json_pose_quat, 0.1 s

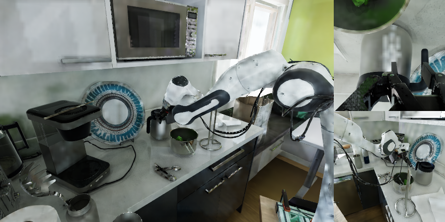R 718 -269 171, 44 -38 -81, 62 79 -4, 41. Camera 320 515 574, 40 -84 -36, -90 -43 0
{"arm": {"position": [0.718, -0.269, 0.171], "rotation": [0.286, 0.304, 0.901, -0.116], "gripper": 0.041}}

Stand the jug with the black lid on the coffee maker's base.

{"arm": {"position": [0.767, -0.259, 0.163], "rotation": [0.391, 0.270, 0.874, -0.103]}}
